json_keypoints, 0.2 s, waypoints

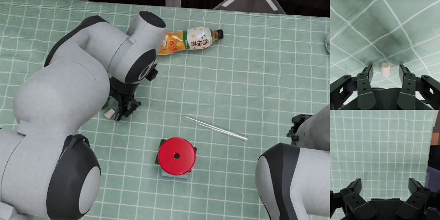R 380 -236 253, -1 0 -100, -100 -4 1, 85. L 505 210 23, -47 33 -82, -58 -82 0, 47. Camera 217 26 1088, 27 3 -96, 11 -99 0
{"right": {"points": [381.2, -235.7, 372.7, 432.8, -233.8, 252.4, 328.0, -237.7, 253.1]}, "left": {"points": [561.1, 169.6, 121.1, 485.4, 182.4, 23.0, 524.1, 236.9, 23.0]}}

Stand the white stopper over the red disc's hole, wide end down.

{"right": {"points": [381.0, -235.8, 372.7, 432.9, -233.9, 252.5, 327.9, -237.6, 253.0]}, "left": {"points": [561.1, 169.7, 121.1, 486.6, 184.2, 23.0, 522.9, 235.3, 23.0]}}
